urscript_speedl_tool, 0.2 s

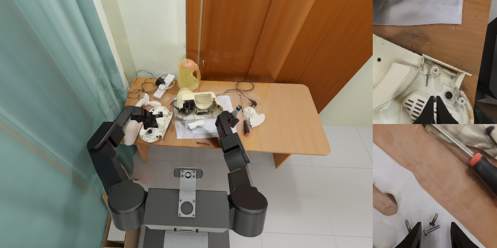R 307 1160 769, 40 84 37, 69 -1 -73, 29. L -188 1092 688, 46 88 7, 13 1 -99, 2. Camera 1194, 0 84 54, 100 0 0

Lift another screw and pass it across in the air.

speedl(in_tool([-0.012, 0.005, 0.021, 0.01, 0.01, 0.00]), a=5) # right
rq_move(178) # right
speedl(in_tool([0.000, 0.000, 0.000, 0.00, 0.00, 0.00]), a=5) # left
rq_move(255) # left
